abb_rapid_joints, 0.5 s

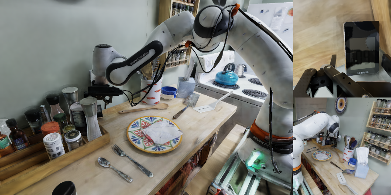R joints 0 52 36 -82 -41 137 69, 693 348 51, 20 9 -98, 37 92 16, 77. Camera 27 631 472, 63 -63 -45, -69 -72 4
MoveAbsJ [-0.5,52.5,35.6,-82.0,-40.9,137.0,69.5], vmax, fine, tool0;
g_MoveTo 76.9;

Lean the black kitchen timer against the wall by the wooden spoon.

MoveAbsJ [0.4,55.3,35.1,-79.4,-41.2,137.9,67.7], vmax, fine, tool0;
g_MoveTo 76.5;
